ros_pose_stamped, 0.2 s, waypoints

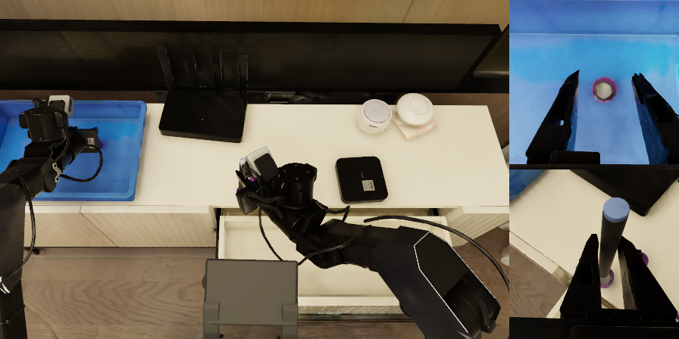R 491 17 144, 72 54 -45, 58 -81 -4, 14. L 614 390 84, 77 4 -64, 5 -100 0, 39. Camera 150 1 854, 44 0 -90, 3 -100 2
right_pose: {position: {x: 0.4912, y: 0.0174, z: 0.1442}, orientation: {x: -0.814, y: -0.248, z: -0.495, w: 0.178}}
right_gripper: {position: 0.0137}
left_pose: {position: {x: 0.6144, y: 0.3899, z: 0.0836}, orientation: {x: -0.904, y: -0.024, z: -0.427, w: 0.012}}
left_gripper: {position: 0.0394}

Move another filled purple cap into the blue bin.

right_pose: {position: {x: 0.4912, y: 0.0153, z: 0.1391}, orientation: {x: -0.814, y: -0.248, z: -0.494, w: 0.179}}
right_gripper: {position: 0.0000}
left_pose: {position: {x: 0.6069, y: 0.3776, z: 0.1082}, orientation: {x: -0.907, y: -0.011, z: -0.422, w: 0.004}}
left_gripper: {position: 0.0403}
